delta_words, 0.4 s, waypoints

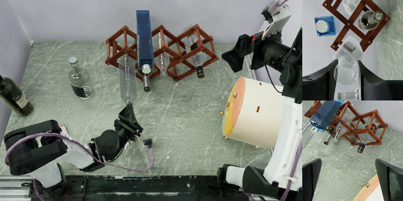R 263 496 469, -46 32 83, 88 1 48, 86. L -51 795 435, 52 7 85, -14 99 0, 29. Camera 949, 3 86 51, 100 -3 0

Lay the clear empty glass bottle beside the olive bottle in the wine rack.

R right 0 tipaway 0 open 1 L left 5 up 7 away 81 cw 2 tipright 1 close 29
